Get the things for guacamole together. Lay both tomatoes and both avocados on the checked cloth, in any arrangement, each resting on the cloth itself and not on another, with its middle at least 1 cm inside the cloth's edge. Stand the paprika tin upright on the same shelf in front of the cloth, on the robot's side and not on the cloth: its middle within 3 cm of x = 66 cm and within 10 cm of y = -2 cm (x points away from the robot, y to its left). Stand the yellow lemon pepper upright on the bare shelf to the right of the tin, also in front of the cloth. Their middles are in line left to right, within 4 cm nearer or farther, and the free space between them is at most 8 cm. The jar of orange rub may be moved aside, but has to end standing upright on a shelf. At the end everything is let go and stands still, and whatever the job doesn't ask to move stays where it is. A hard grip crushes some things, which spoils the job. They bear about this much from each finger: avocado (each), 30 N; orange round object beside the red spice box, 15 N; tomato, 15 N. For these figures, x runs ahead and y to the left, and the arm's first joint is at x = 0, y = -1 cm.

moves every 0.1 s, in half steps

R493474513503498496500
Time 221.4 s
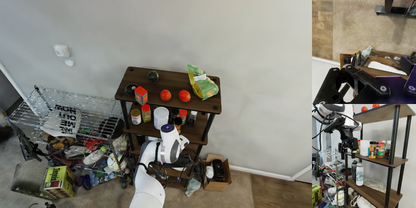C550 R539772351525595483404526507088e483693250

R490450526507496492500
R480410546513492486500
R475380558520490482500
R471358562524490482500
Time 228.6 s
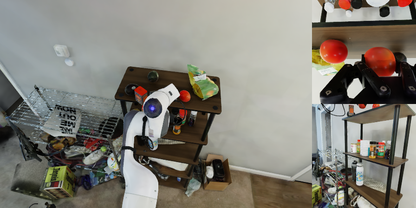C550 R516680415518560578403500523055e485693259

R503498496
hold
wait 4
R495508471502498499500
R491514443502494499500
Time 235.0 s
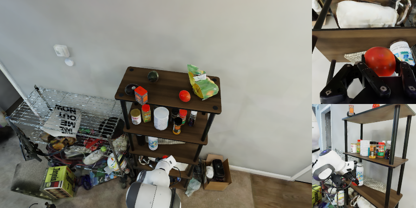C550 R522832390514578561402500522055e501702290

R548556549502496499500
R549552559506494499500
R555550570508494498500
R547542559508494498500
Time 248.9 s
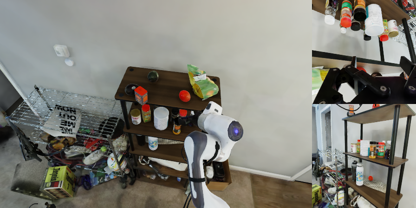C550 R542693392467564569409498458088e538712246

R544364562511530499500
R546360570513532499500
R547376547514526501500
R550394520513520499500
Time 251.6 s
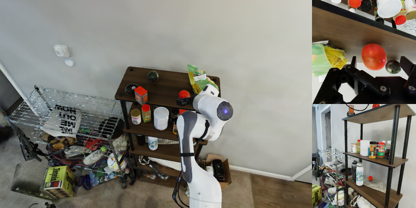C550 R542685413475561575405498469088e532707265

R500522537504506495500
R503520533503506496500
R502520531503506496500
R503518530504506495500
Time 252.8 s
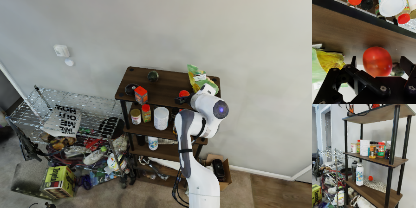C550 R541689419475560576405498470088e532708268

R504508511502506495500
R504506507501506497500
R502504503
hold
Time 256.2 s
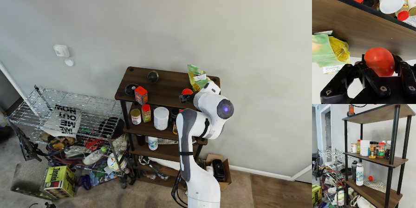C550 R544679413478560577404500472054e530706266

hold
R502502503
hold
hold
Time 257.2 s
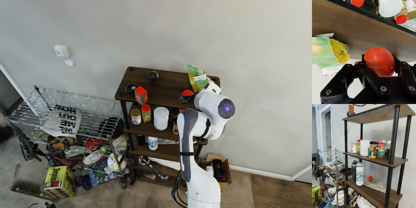C550 R544680410477563574405500470054e529706266

R507494398486488496500
R508494392486488496500
R505496419492490498500
R502510421492486498500
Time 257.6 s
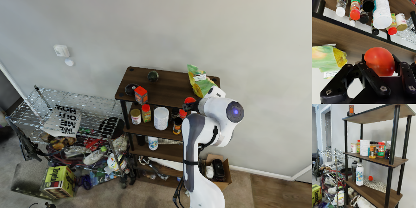C550 R545679396475569568406500465054e529705260

R497526421492484498500
R496538411492480498500
R497532429495484498500
R490552446497484499500
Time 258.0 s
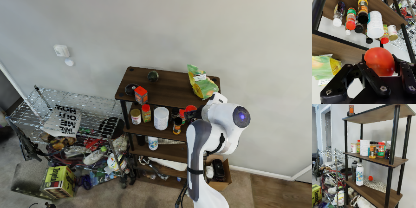C550 R546683386471573562409500458054e531706254

R483570461500482500500
R476590465500480500500
R480572472502484499500
R479572482507484501500
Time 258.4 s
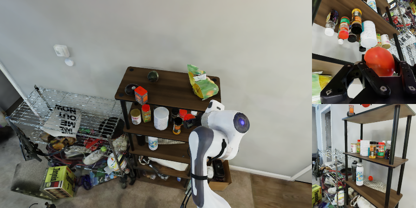C550 R544695381465575556413497450054e535710248

R477572492511486499500
R474582499513484499500
R477566499512488498500
R477568499512488498500
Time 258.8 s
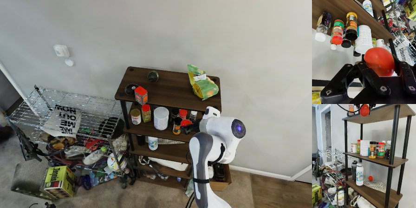C550 R541707381460574553417496444054e540714244

R478572498512488498500
R478580501512486498500
R480564502512490498500
R478566501512488498500
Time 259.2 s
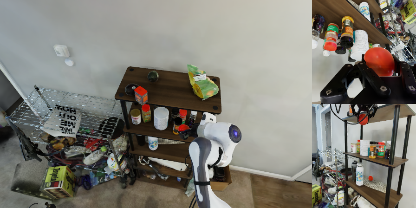C550 R539719381455574551422495438054e543718241

R476570502514488497500
R473578501514486497500
R476562502514488497500
R475564500514488497500
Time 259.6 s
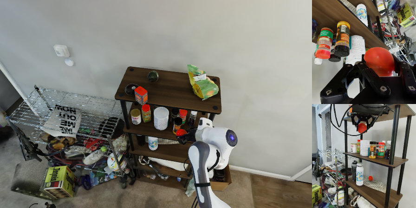C550 R537731382451573548426495433054e547723239

R473566501514488497500
R470574503514486497500
R471558502512488498500
R468560504512490498500
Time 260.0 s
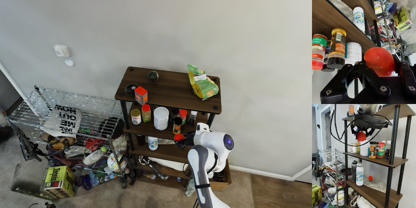C550 R535744381448572545431494428054e550727237

R467562507514492497500
R464572509513490495500
R465556508513492495500
R465558508511494496500
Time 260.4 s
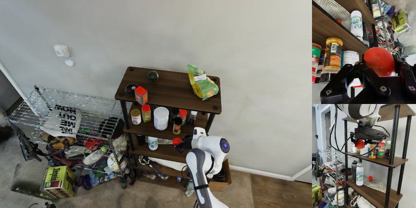C550 R533756381446573543433494426054e552730236

R464560509512496493500
R462570510512496493500
R464554509512496493500
R463556507509498492500
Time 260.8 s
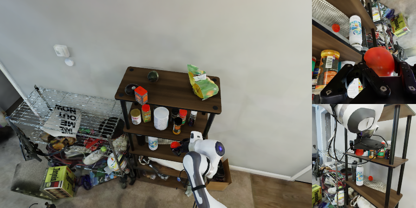C550 R531768382446574541434494425054e553733236

R463558507509500492500
R461568508508500491500
R461552508508500491500
R461556508508504491500
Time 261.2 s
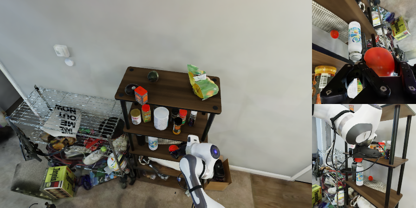C550 R530780382448575540434494425054e554734236

R460560511508506489500
R459570509506508485500
R461556508504508486500
R461558508501512486500
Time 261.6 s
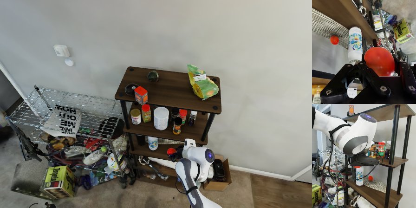C550 R528791382451577541432495427054e554734236

R462562510501514486500
R460574511500516484500
R462558510500512484500
R461560513501512486500
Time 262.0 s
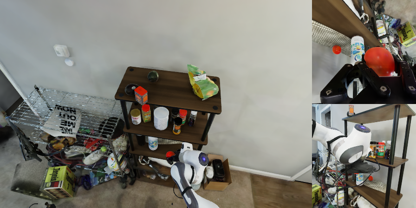C550 R527803382456580542427495432054e553731238

R463564516502512487500
R462574519502514487500
R461558517503510489500e481462543
R462556522507510492500
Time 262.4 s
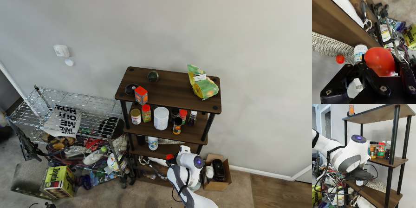C550 R527816383461582542422495438054e552728244

R466558529508510493500
R467568530509512495500
R462552526509508495500
R461546540512512498500
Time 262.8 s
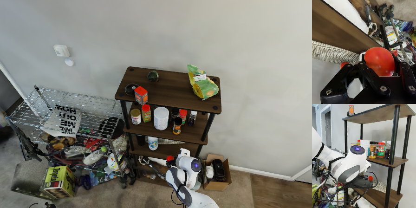C550 R529828386466582545418497444054e553728251

R464542555516514500500
R468546566518518504500
R463532560515512503500
R461522570519514505500
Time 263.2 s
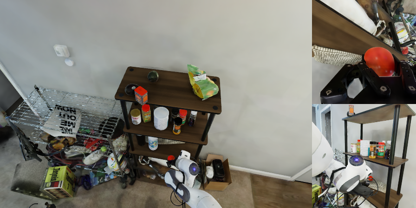C550 R532838392470579553412499452054e554730262

R464514582523516508500
R464516591525520509500
R454508574521512509500
R450506579520512512500
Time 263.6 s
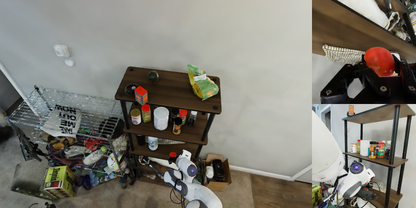C550 R536843402476575562408502462054e554733274

R451502587523516512500
R454508597525520516500
R444508580520514516500
R440510584518514515500
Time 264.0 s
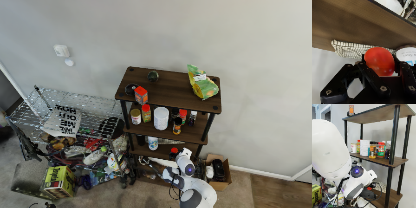C550 R540845413483569570404505472054e551736285

R444512589518516515500
R449516597518520515500
R440516582516514516500
R440520584513514515500
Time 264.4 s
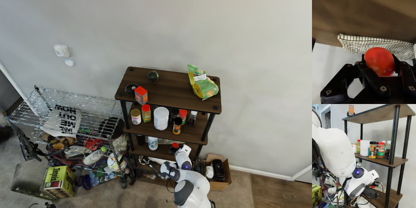C550 R543845425491564576402506483054e546739297

R443524587511516515500
R451530592508520514500
R443530578508516514500
R440532582506516515500
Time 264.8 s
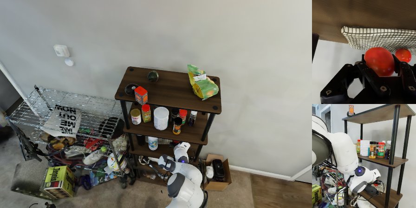C550 R546846437499562578400506494054e540742308

R446538583505518513500
R453544588505520513500
R448546575504516511500
R443558578502514512500
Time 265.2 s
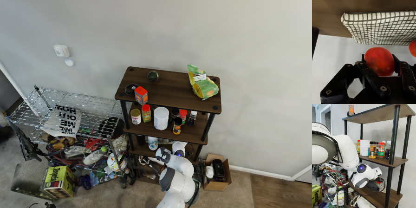C550 R548845450508560579400505506054e531746317

R444570573502512512500
R447578569501512513500
R447582560498510513500
R441590547496506514500
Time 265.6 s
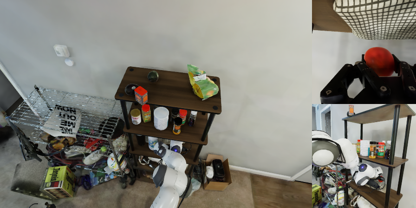C550 R549846460514558580401505514054e524752324

R439592534495502512500
R437592522495498512500
R439594514495498512500
R439592507493498513500
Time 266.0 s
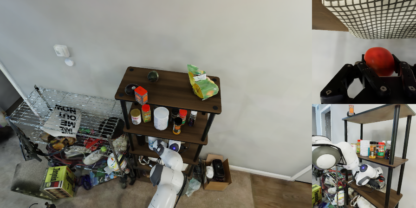C550 R548848465515558580401505515054e521758327

R438590505493498513500
R437588503493496513500
R436588504492496511500
R437586499492496511500
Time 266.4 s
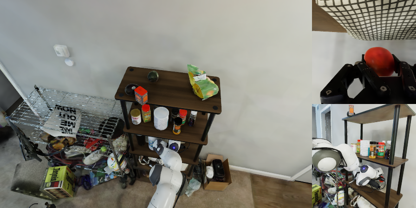C550 R548850468515558580401505515054e520761328

R437584494492496511500
R437580490492496511500
R440580488492496511500
R439578486492496511500
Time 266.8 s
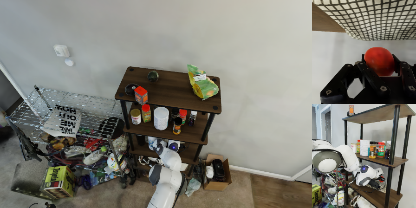C550 R548851468515558580401504515054e519763329

R439578486492496511500
R445566487494498510500
R461544492498498508500
R482516496
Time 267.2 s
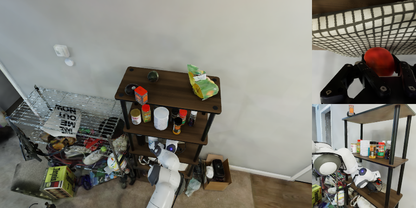C550 R540861467511561578401500514054e518766330

hold
R502496499
R503496496
R503496496
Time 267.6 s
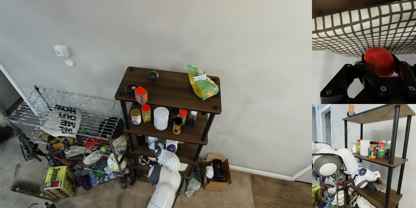C550 R540861467510561579401500514054e518767330

R503498496
R503498496
hold
hold
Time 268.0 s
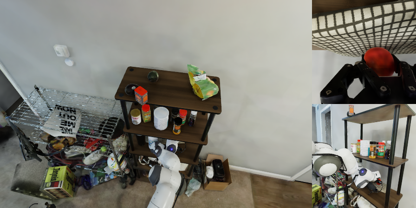C550 R541861467511560579401500514054e518767330

hold
hold
hold
hold
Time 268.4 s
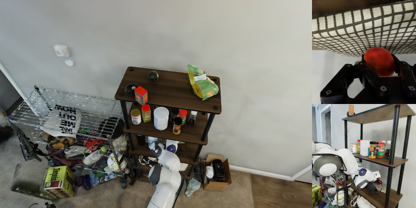C550 R541861467511560579401500514054e518767330

hold
hold
R499498498497500499516
R499498498497500499516
R495482475497500499513
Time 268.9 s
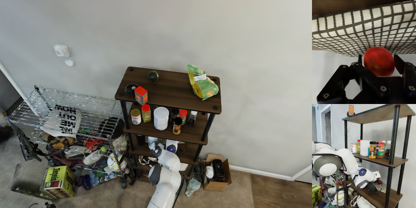C550 R540861467511560579401500514068e519766330

R492466449
R489456424
R488452406494500501500
R486456402492500502500
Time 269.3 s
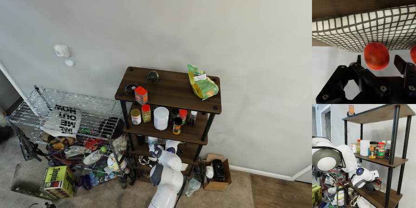C550 R540855460512559580401500515070e521758327

R482462395488502502500
R477468389485502502500
R475472386483504503500
R481476405486504503500
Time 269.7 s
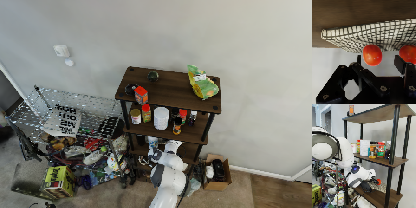C550 R537851447512563577401501515070e522745323

R483476404486506503500
R485474400484508504500e470410464
R484474394484510504500e464406461
R487474411486510503500
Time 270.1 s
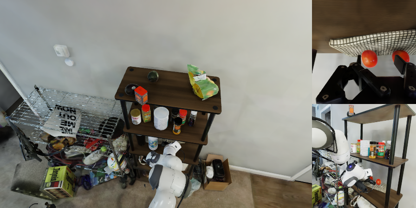C550 R534849434512567573401500516070e520735318

R488472410488512502500
R487470408487514501500
R484470401487514501500
R486472418489512501500
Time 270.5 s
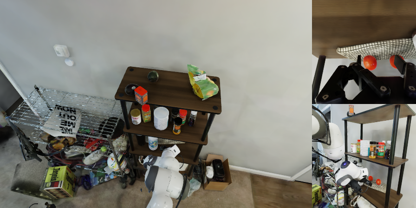C550 R531847422514572568402500521070e515726314

R485468417489514501507
R488468413489518501507
R486466407488520502506
R485468424490516503500
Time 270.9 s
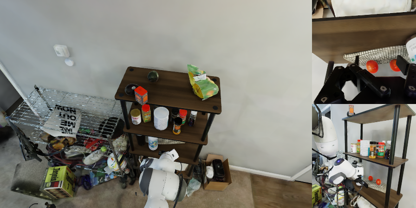C550 R529845409518575563404500527077e510718309

R483462425492516502506
R484458419490518503506
R482456411490520503500
R481460430493516504500
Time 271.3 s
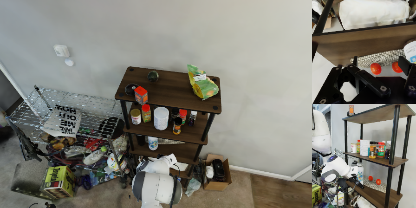C550 R527841398523578559406501535083e502710303

R472434422493516504500e417430418
R467412413494516506500e403420385
R460376424497510504505
R450344439503504505505
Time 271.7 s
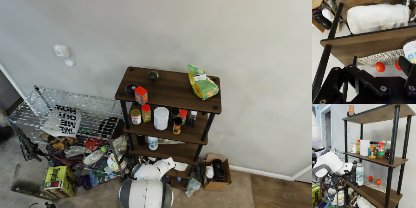C550 R524831386528578555409503542086e492702292

R445324460509492504500
R456366479507488505500
R457368490509480504500
R458366491508474502500
